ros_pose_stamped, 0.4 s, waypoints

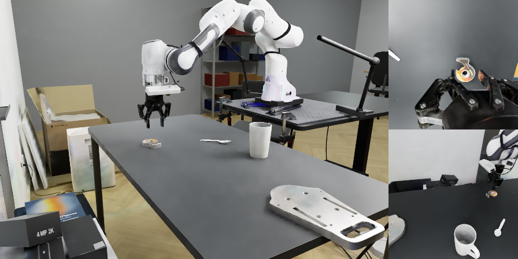R 743 39 95, -1 0 -100, 100 -7 -1, 59. Camera 1274 1206 417, -51 -82 -26, -85 53 0
pose: {position: {x: 0.7427, y: 0.0391, z: 0.0952}, orientation: {x: -0.733, y: -0.681, z: 0.004, w: 0.002}}
gripper: {position: 0.0586}

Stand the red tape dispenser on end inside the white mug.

pose: {position: {x: 0.7448, y: 0.0505, z: 0.0361}, orientation: {x: -0.732, y: -0.681, z: 0.001, w: 0.003}}
gripper: {position: 0.0583}
